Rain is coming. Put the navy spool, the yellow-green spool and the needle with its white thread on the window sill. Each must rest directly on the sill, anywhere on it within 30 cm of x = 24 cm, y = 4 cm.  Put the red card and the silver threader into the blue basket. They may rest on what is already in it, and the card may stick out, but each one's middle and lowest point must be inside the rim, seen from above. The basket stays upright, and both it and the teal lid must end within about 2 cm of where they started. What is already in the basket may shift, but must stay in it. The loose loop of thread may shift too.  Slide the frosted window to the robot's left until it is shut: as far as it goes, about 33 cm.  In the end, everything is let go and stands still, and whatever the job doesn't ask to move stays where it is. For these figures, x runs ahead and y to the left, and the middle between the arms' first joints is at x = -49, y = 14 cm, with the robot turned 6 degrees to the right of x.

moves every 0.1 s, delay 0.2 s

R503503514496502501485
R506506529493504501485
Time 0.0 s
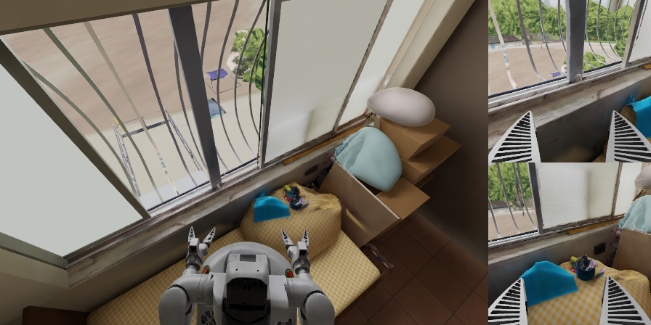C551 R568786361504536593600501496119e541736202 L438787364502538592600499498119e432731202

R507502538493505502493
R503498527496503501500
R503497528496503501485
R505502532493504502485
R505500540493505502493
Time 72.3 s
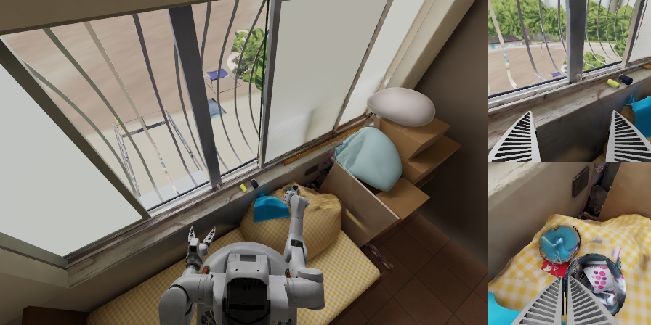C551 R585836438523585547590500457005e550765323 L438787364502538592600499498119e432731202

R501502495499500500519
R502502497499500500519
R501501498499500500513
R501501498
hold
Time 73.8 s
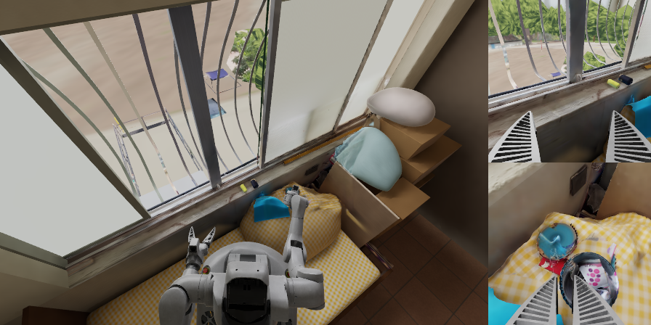C551 R585833435523586545590499457023e550765323 L438787364502538592600499498119e432731202

R508491525504486494540
R511497529504485492531
R516500530505486491540
R517501529506486491532
R517506527505488493535
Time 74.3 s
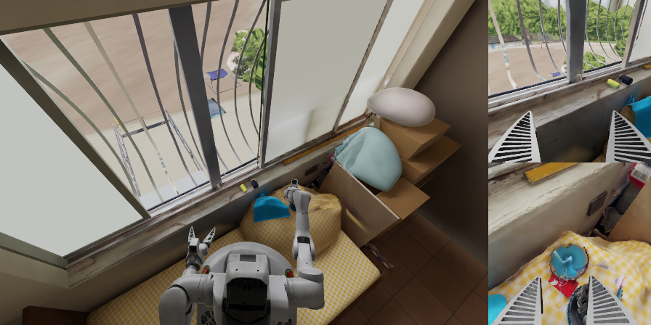C551 R584826446519582554597495475072e560764325 L438787364502538592600499498119e432731202

R516511526504491494521e528490504
R513517523503495496510
R512518518502498498500
R506517514
R502514511501499499500
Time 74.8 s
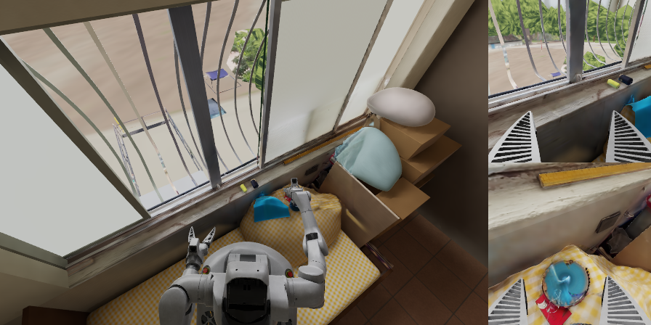C551 R590833458516577562599485493119e574761326 L438787364502538592600499498119e432731202

R500511509
R500510507501498499500
R499508506
R499507505
R499505504
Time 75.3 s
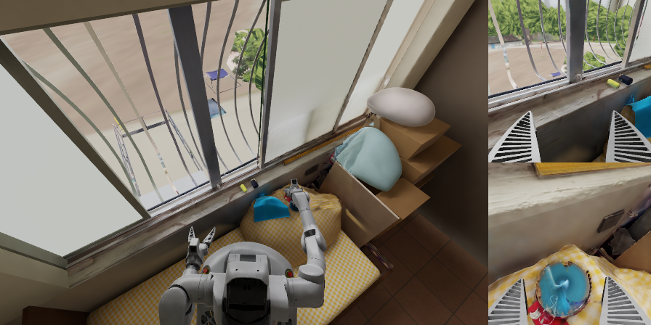C551 R592839462516576562599484494119e572759329 L438787364502538592600499498119e432731202

R499505504
R499505504
R498505504
R498503503
R498501503
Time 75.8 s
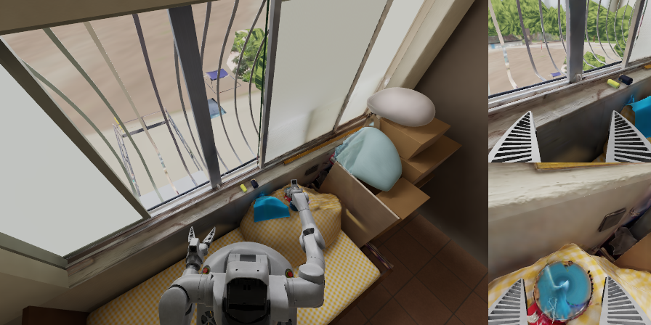C551 R592843463516576563599484495119e571758330 L438787364502538592600499498119e432731202

R499500502
R499500502
R499500501
hold
hold
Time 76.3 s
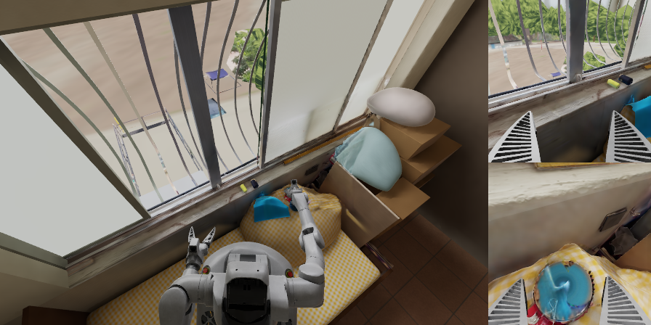C551 R592844464516576563599484495119e570757331 L438787364502538592600499498119e432731202

hold
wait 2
R501512501
R503523502
R502519504
R500510506
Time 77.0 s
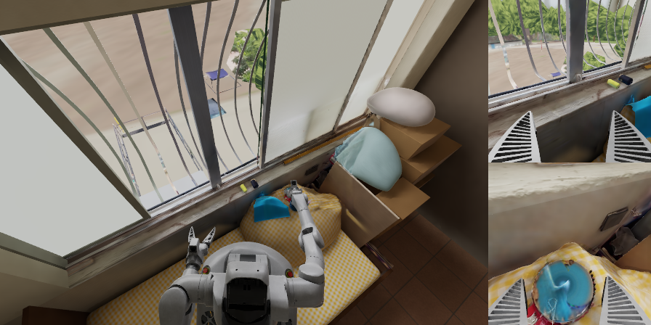C551 R593847464516576563598483495119e569757331 L438787364502538592600499498119e432731202

R500506505
R500506504
R499502504
R500499502
R501498501501499500495e502502498
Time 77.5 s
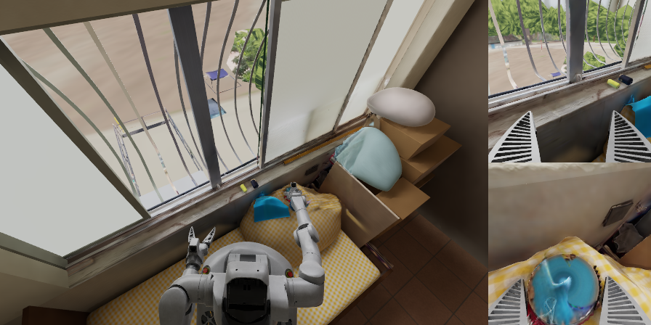C551 R593854465515576563599484495119e564753336 L438787364502538592600499498119e432731202

R500499501500499500495
R499505496499501500492
R499501498499501500492e502501499
R500500499500500500492
R506498500500500499492
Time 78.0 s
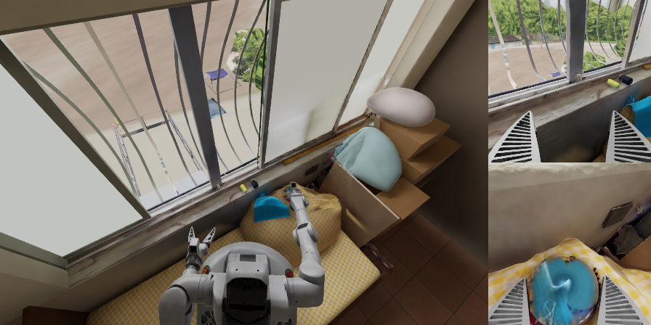C551 R593853465516575564598483496112e563753336 L438787364502538592600499498119e432731202

R501501499500500500492
R498503498500500501492
R499502499500500500492
R500501499500500500493
R500501499500500500495
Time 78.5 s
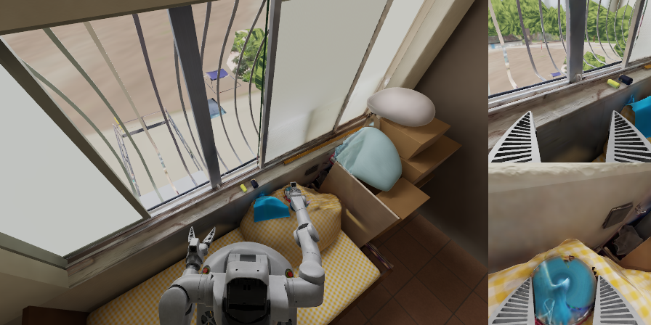C551 R593853466515575564599483496094e564753336 L438787364502538592600499498119e432731202

R500502498
R500502498
R500502499e497498502
Re497498502
R499493500
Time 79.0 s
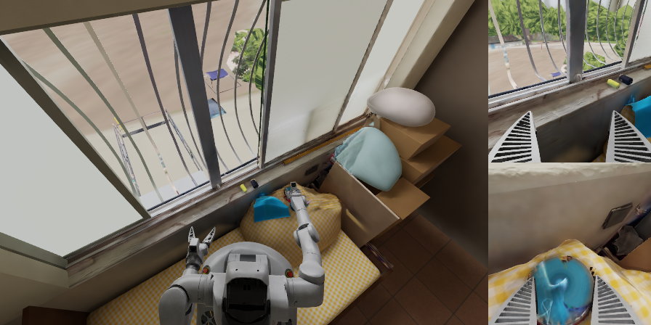C551 R593853466515575564599483496088e565754335 L438787364502538592600499498119e432731202

R499483501
R501477502
R502477503
R502486502
R501493502
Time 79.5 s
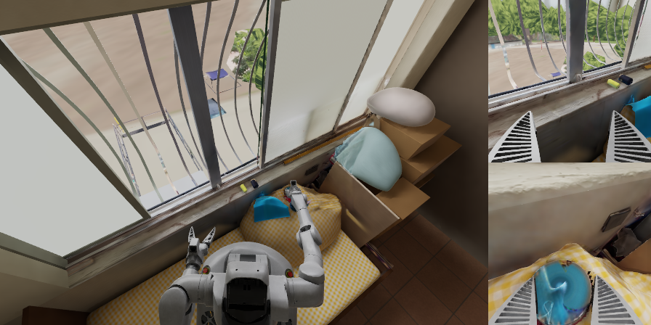C551 R592847466515576564599483496088e567755333 L438787364502538592600499498119e432731202

R501497501
R501497502
R501497502
R501497502
R501498502
hold
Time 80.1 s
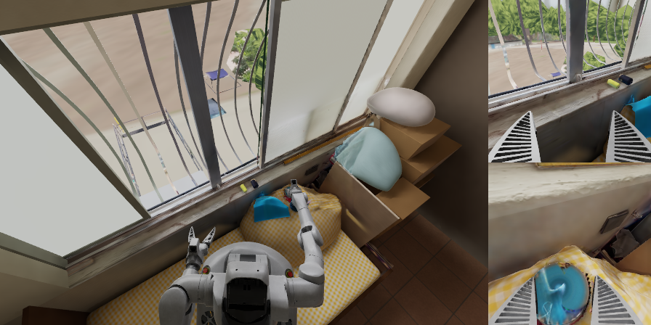C551 R593845466515576564598483496088e568756333 L438787364502538592600499498119e432731202

hold
R500498502
R500498502
R500498501
R500498501
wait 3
R498504496498498500521
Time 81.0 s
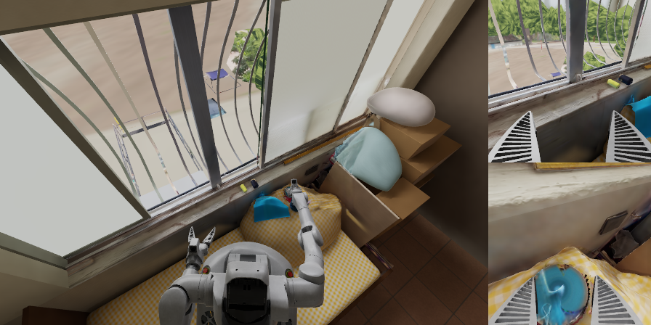C551 R593844466515575564599483496088e569756333 L438787364502538592600499498119e432731202

R497506492496497500521
R499505493496498500512
R500504496498498499513
R500506496498498499512
R500506496498498499507
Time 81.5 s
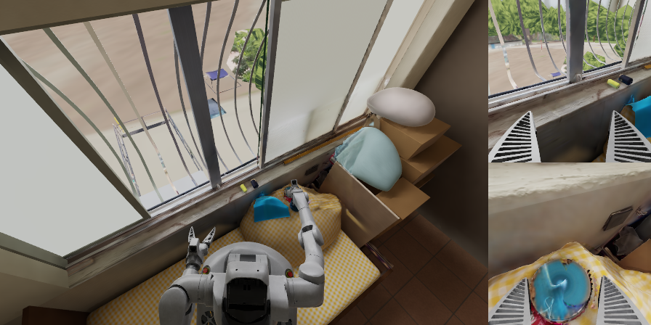C551 R592846464513578562599485499110e569755333 L438787364502538592600499498119e432731202

R501504500
R500504502
R500504503
R499504503
R499501503
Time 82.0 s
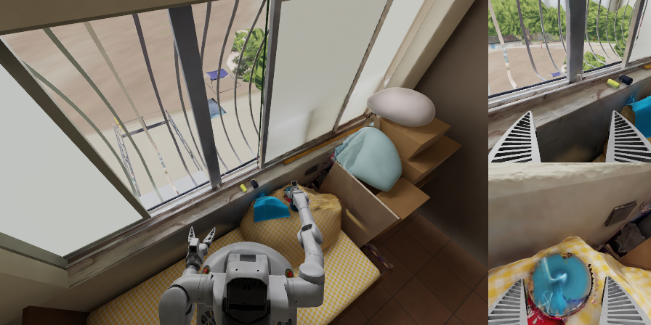C551 R593850463512579560599484500119e568754334 L438787364502538592600499498119e432731202

R498499502
R498498502
R499499501
hold
hold
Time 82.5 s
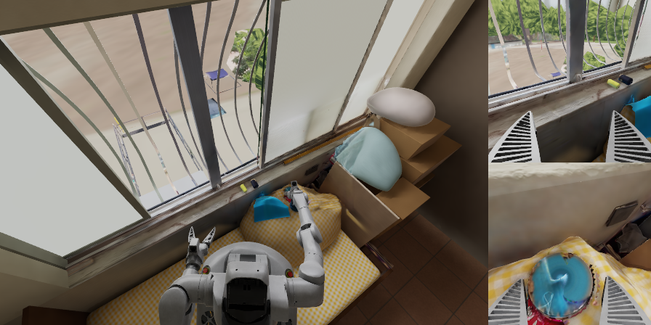C551 R592850463512579560599484500119e567753335 L438787364502538592600499498119e432731202

R500502501
R500504501
R498504502
R498502502
R498502502
R499502502
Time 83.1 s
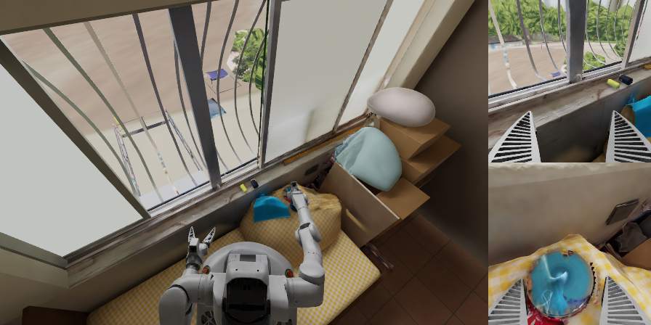C551 R593853463513579560599484501119e566753336 L438787364502538592600499498119e432731202

R499502502
R499500502
R499498502
R499498502
R499499502
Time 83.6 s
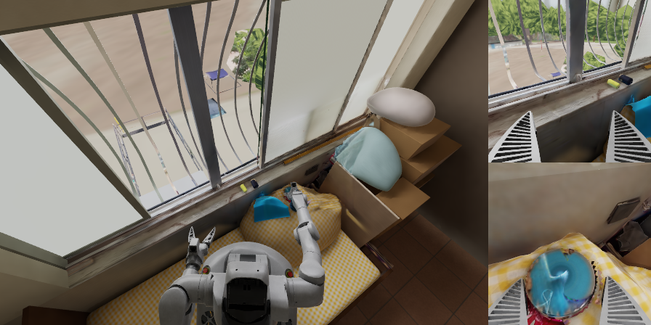C551 R593854463513579560599484501119e564751337 L438787364502538592600499498119e432731202

R499499502
R499498502
hold
hold
hold
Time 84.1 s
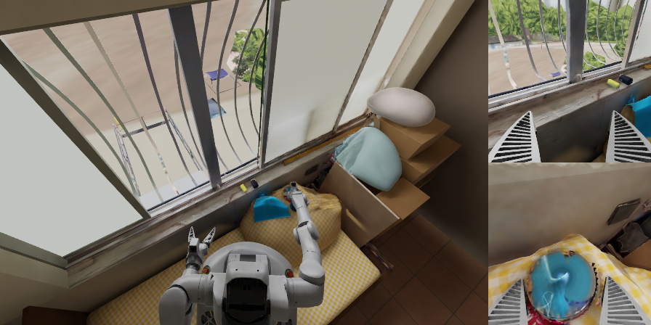C551 R592854464512579560599484501119e564751338 L438787364502538592600499498119e432731202

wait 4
R500501500
R500502500
R499500500500500500495
R499499500500500500495
R501502498500500500492
R502506495499501500492
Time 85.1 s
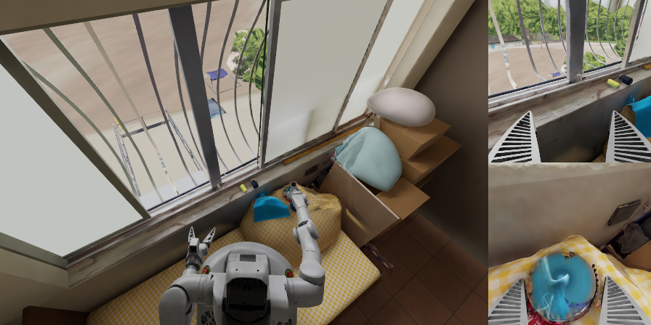C551 R592853464512578561599484501117e563750338 L438787364502538592600499498119e432731202

R501503497499501501492
R501501499499500500492
R502500499500500500492
R502500500500500499492e502502498
R501502498500500500492
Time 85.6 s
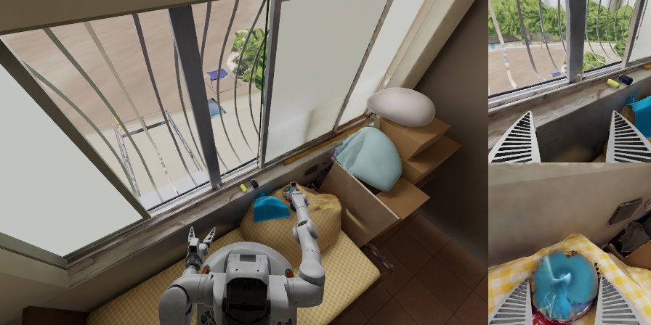C551 R592854464512579560599484501102e563750338 L438787364502538592600499498119e432731202

R502500499500500500492
R501501499500500500495e497499501
R500501499499500500495e496498502
R495503498499500501506
R502500499
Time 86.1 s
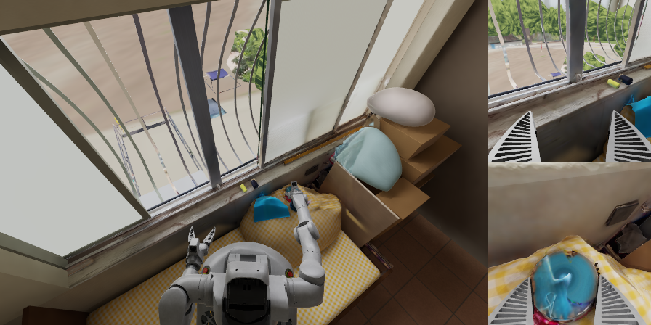C551 R594853464513578561599483501099e564751338 L438787364502538592600499498119e432731202

R502500499
R502500499
R502500499
hold
hold
hold
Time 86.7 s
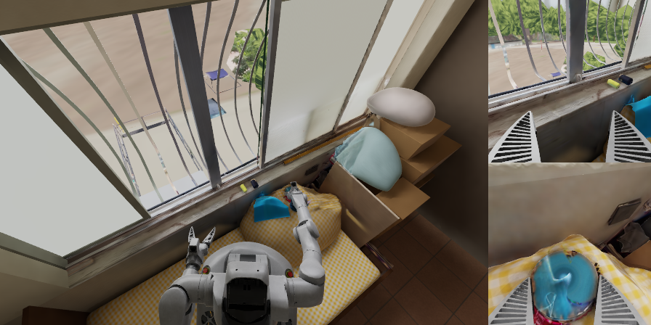C551 R592854464512579560599484501099e564750338 L438787364502538592600499498119e432731202

R500492501
R499483502
R499477504
R499477504
R499485503
R499494502
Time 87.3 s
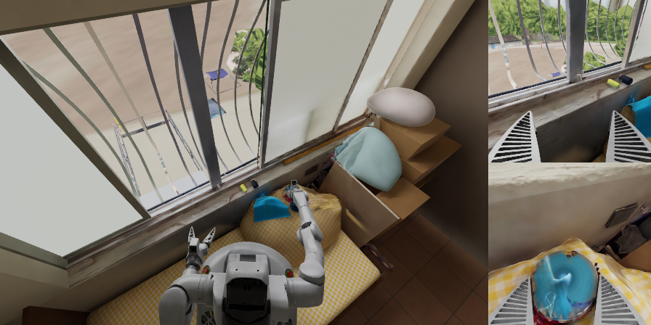C551 R592848464512579560599484501099e568752336 L438787364502538592600499498119e432731202

R498498502
R498497503
R498496503
R498496503
R499498502
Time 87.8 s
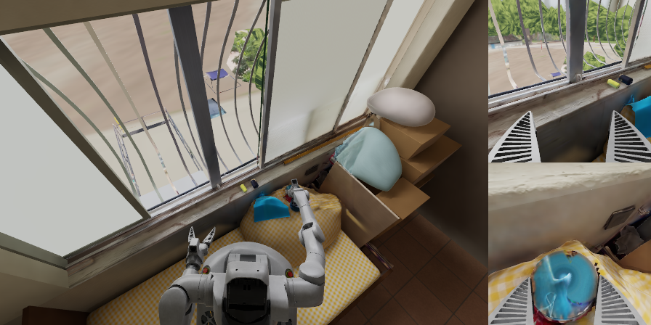C551 R593846464512579560599484501099e570753335 L438787364502538592600499498119e432731202

hold
hold
R499499502
R499499502
R499498502
R499497503
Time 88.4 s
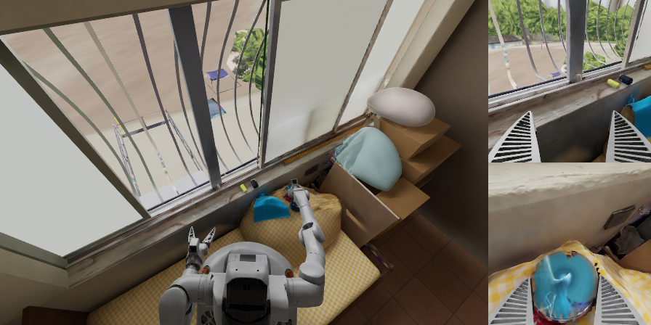C551 R593846464512579560599484501099e570753335 L438787364502538592600499498119e432731202

R499498502
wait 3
R496481501502500502500
R493463501504501504500
R496461496504501505500
R495465493503501505500
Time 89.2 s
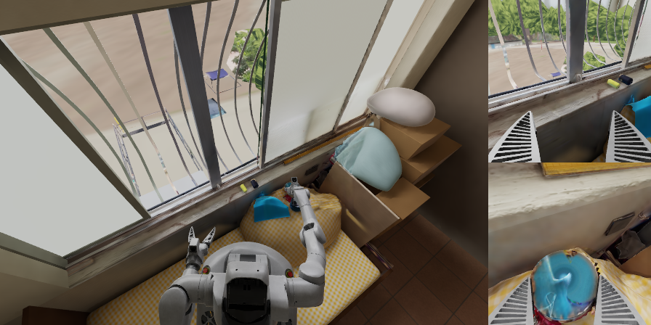C551 R590838467510577563599487500099e572753334 L438787364502538592600499498119e432731202

R490469495502501504500
R483474497502501504500
R475483499502501505500
R468490500502501504500
R477498498
